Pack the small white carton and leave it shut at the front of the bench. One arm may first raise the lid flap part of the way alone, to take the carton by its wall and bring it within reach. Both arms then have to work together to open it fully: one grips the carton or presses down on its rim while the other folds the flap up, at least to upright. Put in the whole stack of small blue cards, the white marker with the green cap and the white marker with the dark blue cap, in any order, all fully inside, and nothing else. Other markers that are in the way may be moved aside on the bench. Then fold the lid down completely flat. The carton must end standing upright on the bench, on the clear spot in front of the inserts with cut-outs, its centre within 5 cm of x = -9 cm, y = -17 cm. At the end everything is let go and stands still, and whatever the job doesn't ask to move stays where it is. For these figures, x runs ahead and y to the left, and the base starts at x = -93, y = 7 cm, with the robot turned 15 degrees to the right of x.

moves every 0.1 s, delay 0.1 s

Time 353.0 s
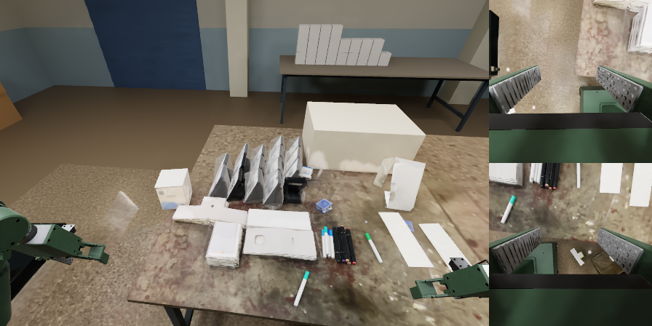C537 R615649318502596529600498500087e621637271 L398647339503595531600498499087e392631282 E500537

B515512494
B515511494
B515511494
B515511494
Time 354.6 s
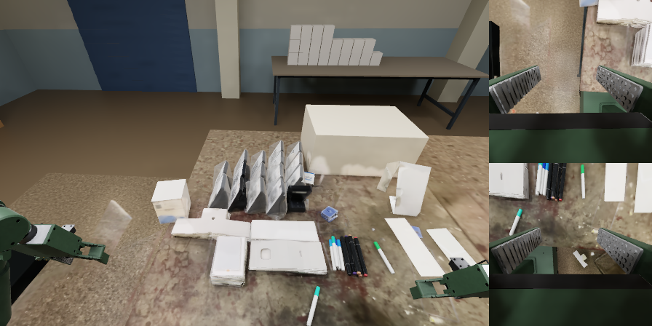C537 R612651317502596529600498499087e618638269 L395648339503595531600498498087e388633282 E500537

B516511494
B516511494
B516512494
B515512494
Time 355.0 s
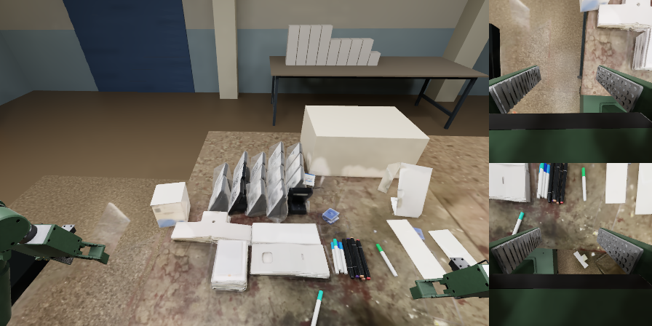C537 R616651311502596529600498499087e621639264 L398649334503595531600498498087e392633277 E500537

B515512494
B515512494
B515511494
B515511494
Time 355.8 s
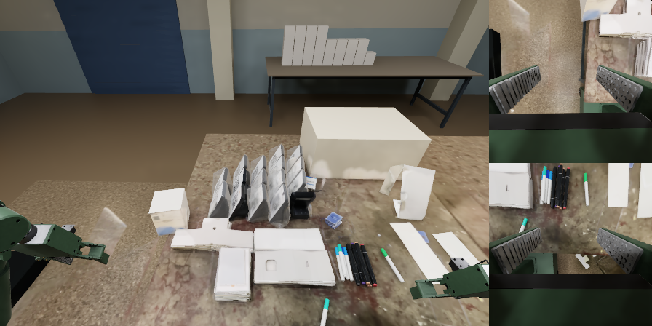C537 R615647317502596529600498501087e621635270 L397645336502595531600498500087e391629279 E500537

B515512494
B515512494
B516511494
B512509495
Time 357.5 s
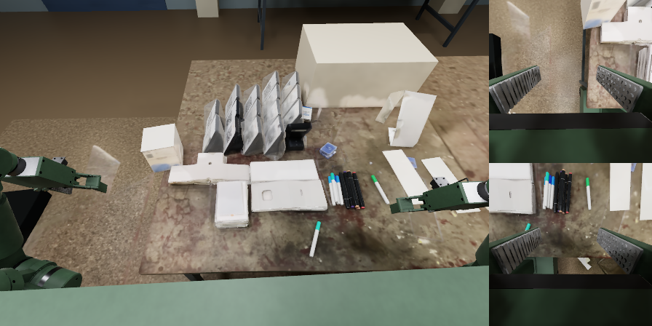C554 R606645319501596530600498504087e614632272 L388642331501595531600498503087e384627274 E498554

L504508507497510501500e496498501
L505511510496514500500e493497502
L507515513496517499500e491497501
L509518513496519498500e489497501
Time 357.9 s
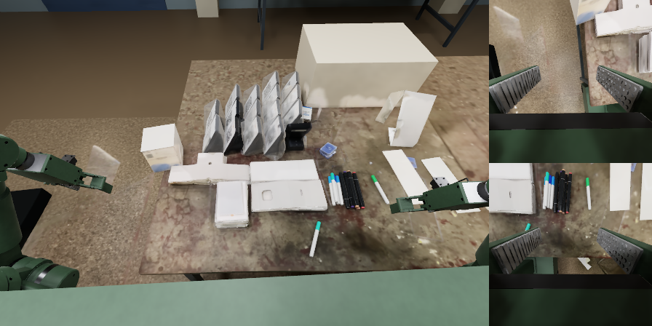C554 R606645319501596530600498504087e614632272 L390646335507596526599497485087e381626274 E498554

L511520513496521496500e488495501
L512521514496522493500e487494502
L513520513497522490500e486494502
L515517514499521487500e486493502
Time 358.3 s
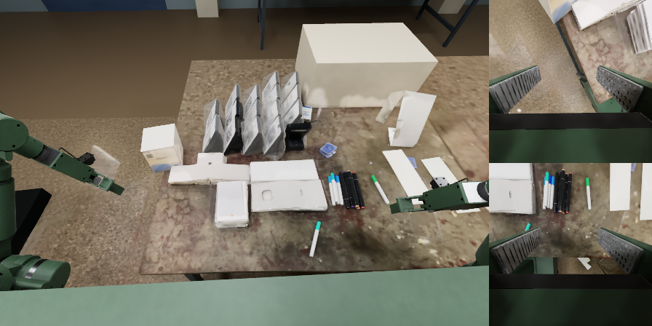C554 R606645319501596530600498504087e614632272 L395655341522596516588487454087e376624275 E498554

L515514514501518485500e486493501
L514509516504516484500e486493501
L513503518506514483500e486493501
L511498520507511481500e487492501
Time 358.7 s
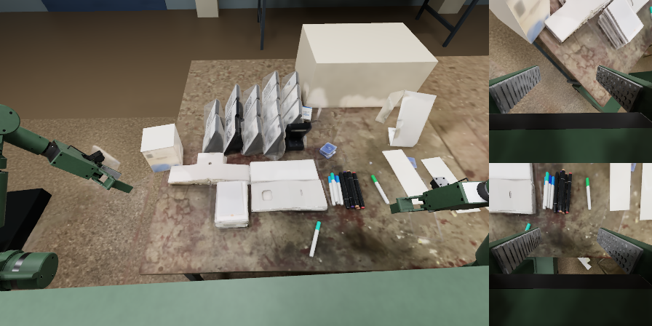C554 R606645319501596530600498504087e614632273 L402661348548587510566472431087e370621275 E498554

L508493521509507482500e488493500
L505490523510504484500e489495499
L501488523511502485500e490495500
L498487522510500487500e491495499
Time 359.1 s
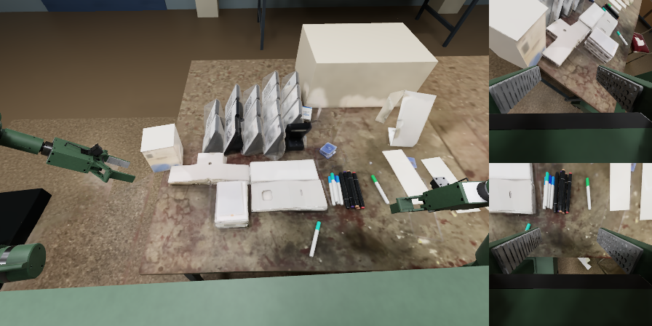C554 R606645319501596530600498504087e614632273 L405658358570570516550468420087e365619275 E498554

L497489518508499491500e493496500
L496490514507499493500e495497500
L497494508504499496500e497498500
L498498504e499499501
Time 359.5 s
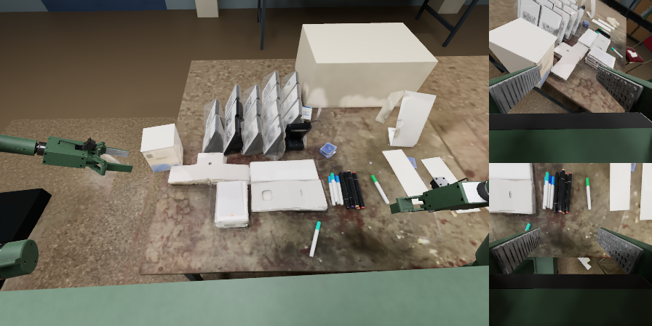C554 R606645319501596530600498504087e614632273 L404653365578558524547471417087e362617275 E498554

hold
hold
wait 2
L501504504500500500460
L502509507500500500460
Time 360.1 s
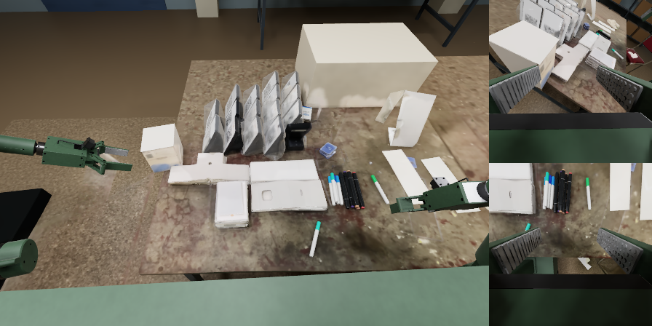C554 R606645319501596530600498504087e614632273 L403653366578557525547471417082e362617275 E498554

L502510508500501500460
L502510508500501500470
L502509509500500499490
L503510508
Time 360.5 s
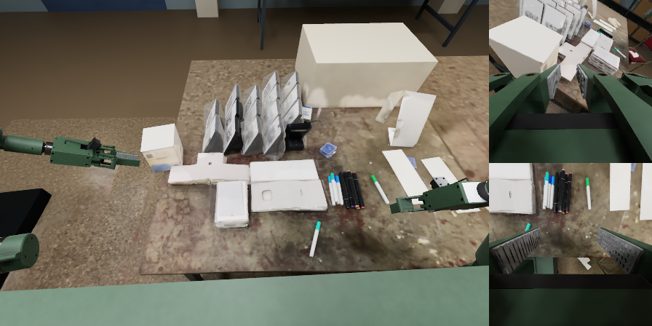C554 R606645319501596530600498504087e614632273 L404658369579557524547471416027e363615278 E498554

L503510508
L502509508
L502508509
L503509510
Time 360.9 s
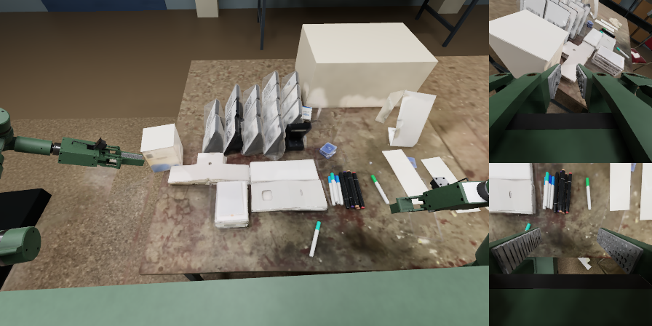C554 R606645319501596530600498504087e614632273 L405662373579556524547471416026e364613281 E498554

L504508509
L502498507
L500489505
L499488505
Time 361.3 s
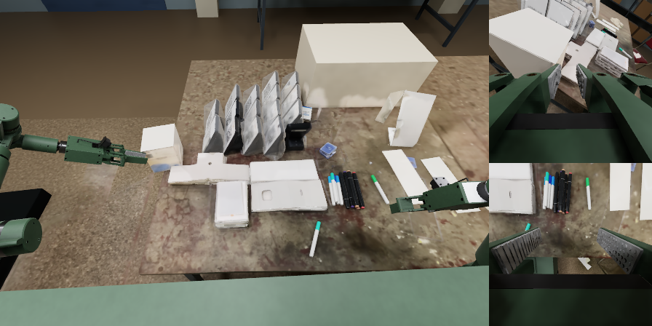C554 R606645319501596530600498504087e614632273 L406663376579556524547471416026e365610285 E498554

L499488503
L499487502
L499487502
L499487503
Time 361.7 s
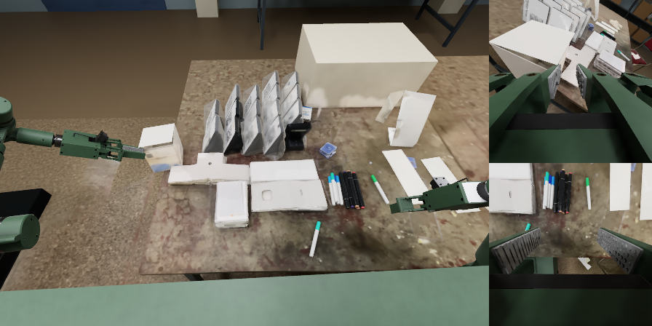C554 R606645319501596530600498504087e614632273 L406658377579556524547471416026e364608286 E498554

L500487504
L500486504
L499491502
L499492503
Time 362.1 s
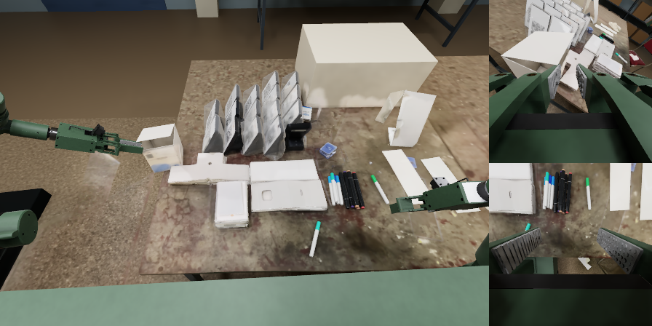C554 R606645319501596530600498504087e614632273 L406652379579556524547471416026e364606287 E498554

L499489505
L498487507
L498488507
L499488507
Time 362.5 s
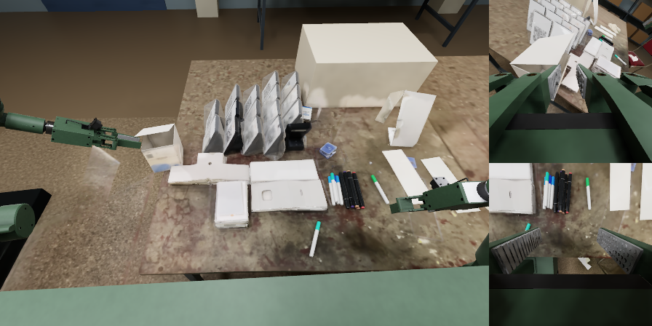C554 R606645319501596530600498504087e614632273 L405648381579556524547471416026e363603289 E498554

L498489508
L498489509
L498489508
L499494504
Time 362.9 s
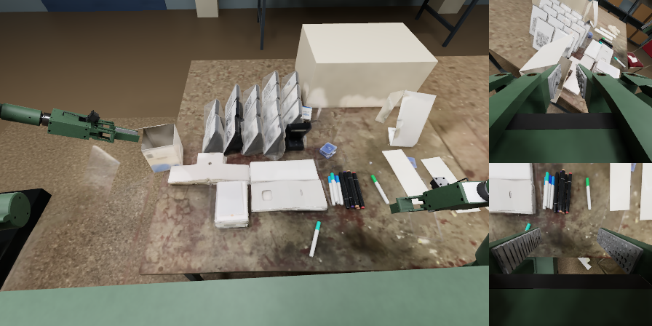C554 R606645319501596530600498504087e614632273 L404643384579556524547471416026e363598292 E498554

L500498502
hold
hold
hold
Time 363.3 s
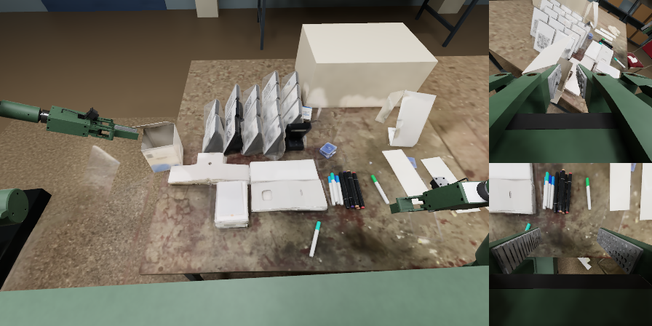C554 R606645319501596530600498504087e614632273 L404642385579556524547471416026e363596294 E498554

hold
L502506499504504503500
L504512499508509505500
L503509499505507503500
L502507499505506503500
L503511499508509505500
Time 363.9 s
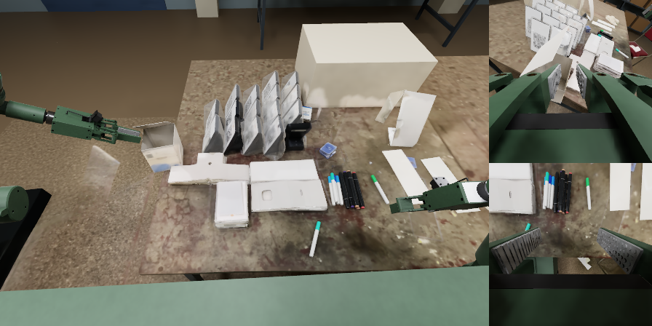C554 R606645319501596530600498504087e614632273 L405646385578559521538483409026e363595295 E498554

L503509499506507504500
L504509500505505503500
L504512500506507504500
L503511499505507504500
